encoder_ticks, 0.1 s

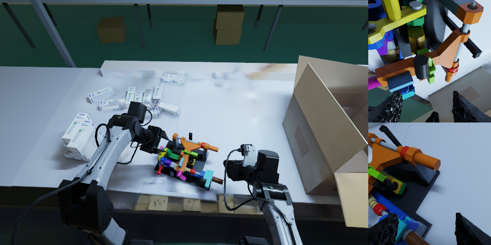R joints -4 57 41 -28 -27 2, 296 -175 184, 68 40 -62, 23 -91 -33, 53. L joints -8 96 88 -63 32 -79, 356 94 208, 20 -56 -80, 86 -29 42, 47. Camera -53 -8 872, 62 3 -78, 4 -100 -1
2001,2693,2520,1725,1743,2066,53,1960,3141,3051,1336,2411,1152,47

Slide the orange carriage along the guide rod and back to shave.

2001,2693,2520,1725,1743,2066,53,1956,3163,3030,1349,2426,1148,48
